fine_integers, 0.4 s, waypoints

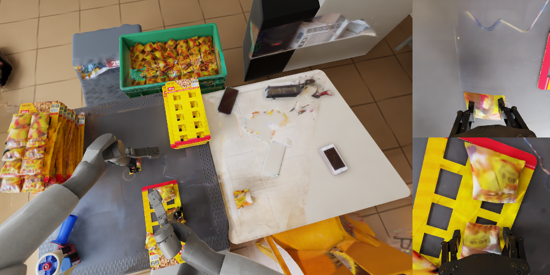R 349 95 21, 21 18 -96, 66 -75 0, 69. L 534 284 46, 0 0 -100, -92 -39 0, 35. Camera 431 -52 907, 30 5 -95, 14 -99 -1
34934,9462,2104,-28206,-10636,-3974,6885,53377,28434,4598,26212,-17280,30,3544

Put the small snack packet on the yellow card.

34667,9515,2097,-28205,-10651,-3963,6959,53387,28583,4616,26252,-17287,32,3060
